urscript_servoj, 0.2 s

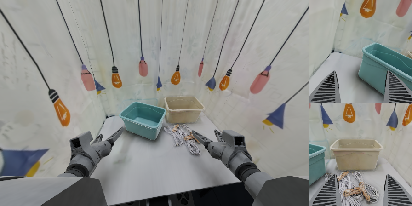R joints -143 3 8 -167 4 -25 6, 214 -261 178, 93 -1 -37, 0 -100 2, 119. L joints 141 -18 -9 -167 -16 31 -10, 214 265 172, 93 2 -37, 14 -94 30, 119. Base. Camera -119 26 591, 84 -1 -55, 0 -100 1
servoj([-2.4971, 0.0574, 0.1476, -2.9120, 0.0626, -0.4450, 0.1047]) # right
rq_move(3) # right
servoj([2.4527, -0.3055, -0.1617, -2.9080, -0.2821, 0.5375, -0.1815]) # left
rq_move(2) # left
set_base([0.000, 0.000, 0.0000])

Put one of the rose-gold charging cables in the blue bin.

servoj([-2.4855, 0.0345, 0.1437, -2.9105, 0.0264, -0.4548, 0.0972]) # right
